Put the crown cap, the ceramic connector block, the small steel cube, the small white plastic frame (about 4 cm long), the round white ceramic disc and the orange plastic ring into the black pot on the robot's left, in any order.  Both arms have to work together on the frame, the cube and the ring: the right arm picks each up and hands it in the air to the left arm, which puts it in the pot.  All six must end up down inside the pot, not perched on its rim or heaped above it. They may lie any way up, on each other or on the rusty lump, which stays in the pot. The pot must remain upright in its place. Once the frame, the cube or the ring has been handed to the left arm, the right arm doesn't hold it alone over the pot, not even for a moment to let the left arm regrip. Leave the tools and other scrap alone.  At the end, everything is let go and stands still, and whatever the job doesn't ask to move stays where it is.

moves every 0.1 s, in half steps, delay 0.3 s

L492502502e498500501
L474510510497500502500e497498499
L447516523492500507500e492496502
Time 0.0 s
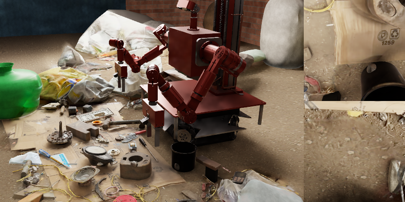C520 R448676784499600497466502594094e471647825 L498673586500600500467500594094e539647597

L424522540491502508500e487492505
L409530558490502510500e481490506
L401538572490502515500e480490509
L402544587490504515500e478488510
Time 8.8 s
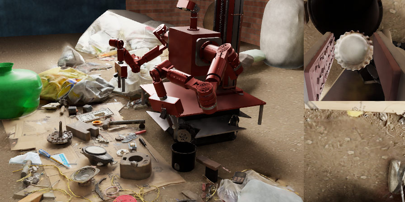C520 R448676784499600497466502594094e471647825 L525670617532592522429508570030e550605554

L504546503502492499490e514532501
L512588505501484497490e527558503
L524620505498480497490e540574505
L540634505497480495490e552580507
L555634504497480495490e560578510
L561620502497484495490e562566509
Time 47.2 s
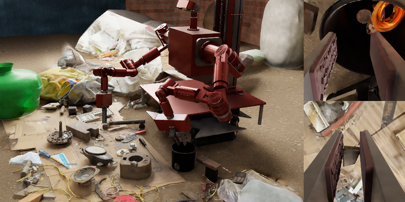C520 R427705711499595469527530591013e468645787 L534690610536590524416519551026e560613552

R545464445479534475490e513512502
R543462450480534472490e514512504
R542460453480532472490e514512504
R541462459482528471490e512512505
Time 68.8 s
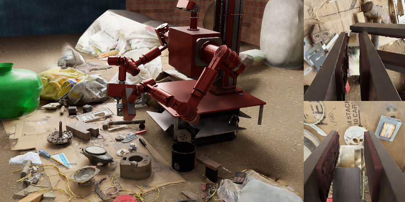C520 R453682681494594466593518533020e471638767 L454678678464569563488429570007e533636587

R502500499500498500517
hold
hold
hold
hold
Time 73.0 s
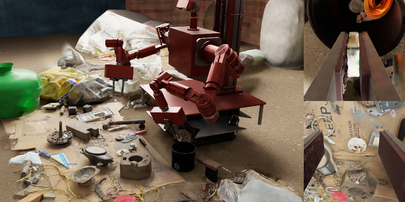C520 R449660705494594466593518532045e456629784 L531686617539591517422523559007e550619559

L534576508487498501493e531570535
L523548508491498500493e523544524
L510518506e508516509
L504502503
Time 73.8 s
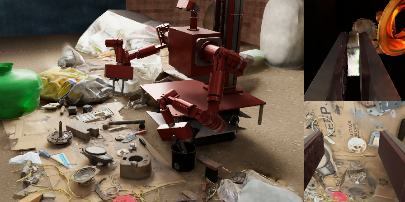C520 R449660705494594466593518532045e456629784 L540709618540592503422532553007e556639569

L499500498500500500527
L500500500502500499516e510518510
Le510518510
hold
hold
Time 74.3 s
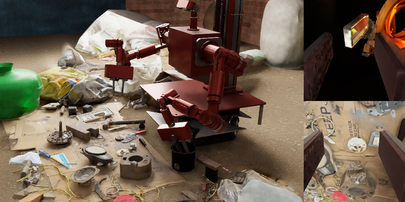C520 R449660705494594466593518532045e456629784 L539709618540592503421532553034e556639569

L489488501501504502500e491498505
L465456508503510501500e460482506
L443422514503516501500e427456509
L439404514503520501500e416440510
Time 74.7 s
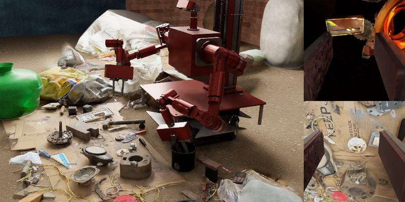C520 R449660705494594466593518532045e456629784 L539709618540592503421532553034e555639570

L445408508501520502500e428438511
L464436504501514502500e454458508
L486474503e484486504
L497496502
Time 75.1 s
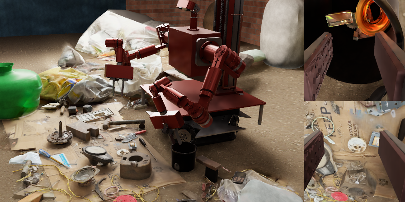C520 R449660705494594466593518532045e456629784 L528692620539592500428531562034e543631571

hold
hold
hold
L491504505503502501500e500504504
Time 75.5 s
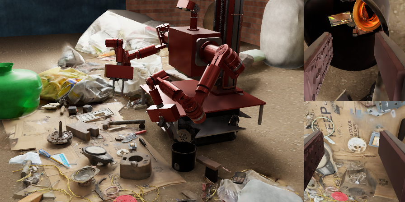C520 R449660705494594466593518532045e456629784 L525687621539592498431530566034e537626572

L469516518506502506500e493508513
L440530532509504511500e484512525
L413540545512510516500e476516539
L389548556513514523500e469520552
L372554558513516527500e467520560
L363554559510520531500e467518567
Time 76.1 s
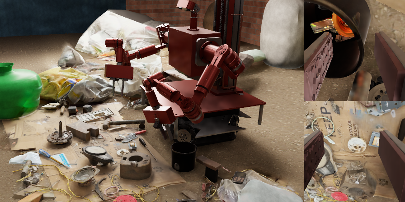C520 R449660705494594466593518532045e456629784 L516691625534594501432523570034e535627576

L360552556506526531500e464516575
L364546552502530531500e466512579
L371540548497532531500e471510578
L380534544494534531500e474506577
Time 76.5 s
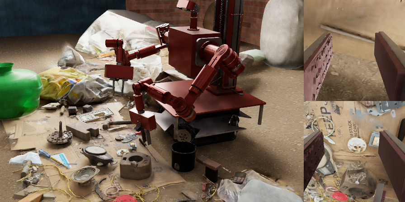C520 R449660705494594466593518532045e456629784 L488703637514599506441504580034e528631589

L398526539492534527500e480504571
L415518532491532521500e483500564
L432512527491528517500e486498556
L455508518491520512500e492498539
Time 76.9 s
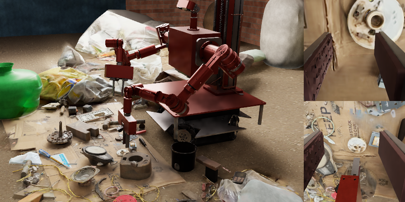C520 R449660705494594466593518532045e456629784 L460711647491600502463494593034e521633605

L477504513495510507500e495500524
L493502504e499500510
hold
hold
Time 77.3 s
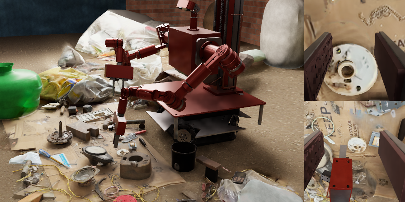C520 R449660705494594466593518532045e456629784 L447713652479598499481497598034e519632615

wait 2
L521522497500502496500e509514500
L558560493499504489500e532544496
L567566492499502489500e536548496
L537534497e520526495
L506506499
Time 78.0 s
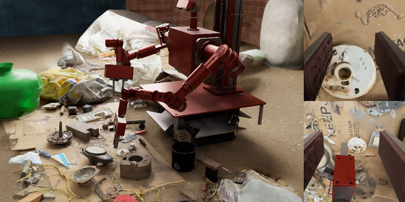C520 R449660705494594466593518532045e456629784 L449717652480598499483498599034e520634616

hold
hold
hold
L500502500500500500466
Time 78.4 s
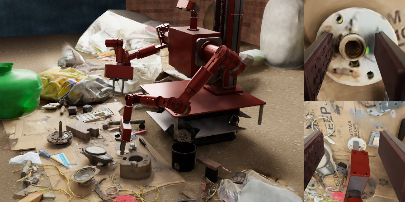C520 R449660705494594466593518532045e456629784 L456724651484599498484499599034e524640615

L500502500500500500466
L501500502500500500479
L500500500500500500479e508512509
L500500500500500500479e508512509
hold
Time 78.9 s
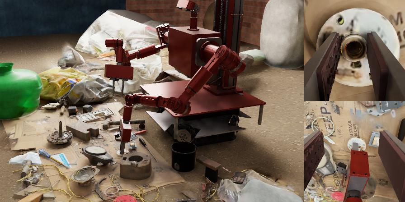C520 R449660705494594466593518532045e456629784 L456724651484599498484500599021e524640616

hold
hold
hold
L497484499502500499490e494492490
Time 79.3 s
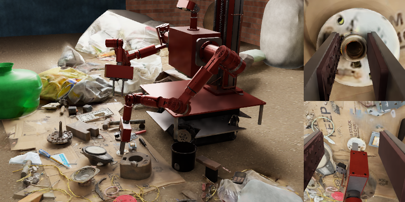C520 R449660705494594466593518532045e456629784 L456724651484599498483499599021e525641616

L492450502508500498490e477464467
L491426500511500496490e468444451
L496438497509500495490e474452462
L499474498e489478485
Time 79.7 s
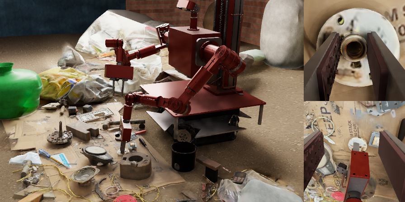C520 R449660705494594466593518532045e456629784 L457723652485599499484498599021e525641616

L499494498
hold
hold
hold
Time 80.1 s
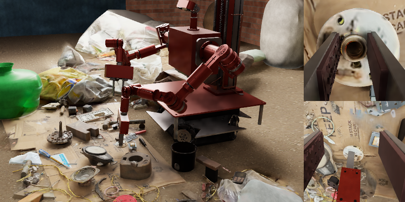C520 R449660705494594466593518532045e456629784 L455711652487599505484492598021e520631608

L507498496501498497490e500500496
L530492488502492492490e504498479
L559482474505484484490e512496456
L586472461505478476490e517494437
L612462451505474472490e526490423
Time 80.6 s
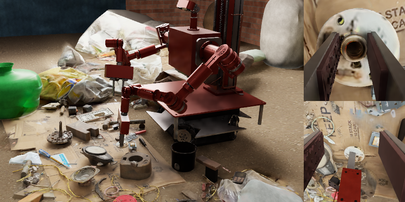C520 R449660705494594466593518532045e456629784 L457711651489599506482492598021e520631606

L634452441500476468490e532486415
L651440431496480465490e538480412
L656432423492482465490e543474414
L654430418487486468490e543472421
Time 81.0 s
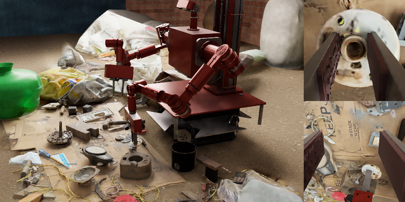C520 R449660705494594466593518532045e456629784 L475705644504600509466493594021e524630595

L642432422486492471490e542472433
L623438429486496476490e538474444
L592452443487498482490e529478458
L554472465492498491490e517486477
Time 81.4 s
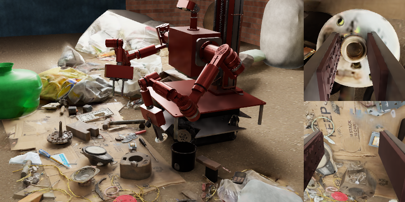C520 R449660705494594466593518532045e456629784 L512690626531595504454512588021e533625576

L519490489e507496492
hold
hold
hold
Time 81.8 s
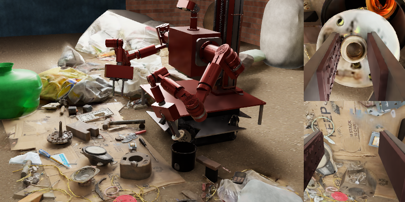C520 R449660705494594466593518532045e456629784 L529681616541591498454523586021e539621568

hold
L501516502e507510501
L506558506502494503490e528538500
L515598510506490506490e555562499
L526616510507490508490e569570500
L530606508504492507490e567560501
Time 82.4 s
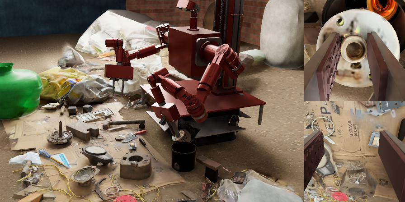C520 R449660705494594466593518532045e456629784 L528684617540592498452522585021e541623568

L523568503500494504490e545538502
L510526501e519516501
L504504500
L500500500
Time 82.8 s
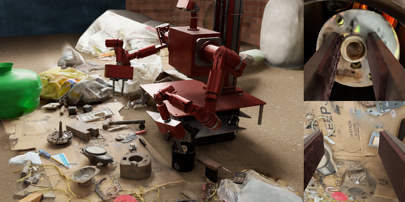C520 R449660705494594466593518532045e456629784 L534706619536593504446517582021e552635568

hold
hold
L500500500500500500514
L500500500500500500510
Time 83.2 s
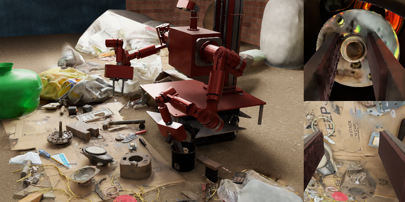C520 R449660705494594466593518532045e456629784 L534708619536593504445517582021e554637568

L500500500500500500505e510518510
Le510518510
hold
hold
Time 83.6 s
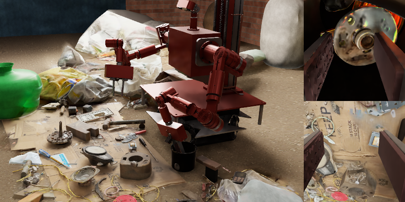C520 R449660705494594466593518532045e456629784 L534707618535594504445517582032e554637568

L491480496503500501500e492484491
L474438490509500500500e472440470
L464406488511498499500e460406458
L473418492509498500500e471420468
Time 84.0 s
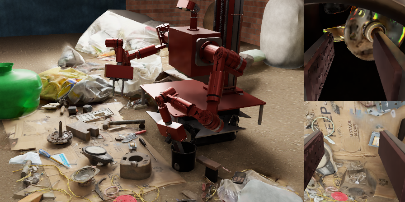C520 R449660705494594466593518532045e456629784 L534707618535593505445517582031e554637568

L485462494e490466487
L496492497
hold
hold
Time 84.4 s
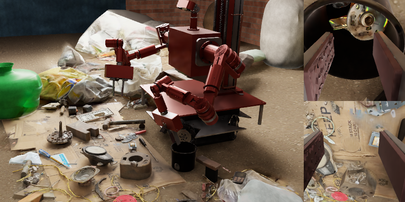C520 R449660705494594466593518532045e456629784 L528691617535593511444511582031e549623562

hold
hold
hold
hold
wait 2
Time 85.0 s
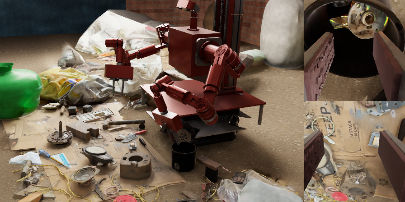C520 R449660705494594466593518532045e456629784 L528691617535593511444511582031e549622561

hold
hold
hold
hold
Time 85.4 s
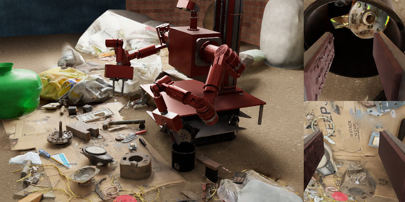C520 R449660705494594466593518532045e456629784 L528691616536593511444512582031e549622562

hold
hold
hold
hold
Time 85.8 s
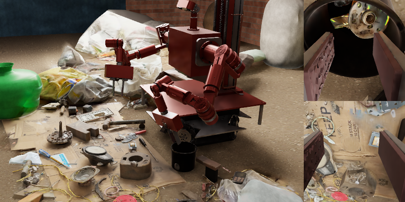C520 R449660705494594466593518532045e456629784 L528691617536593511444512582031e549622562

done
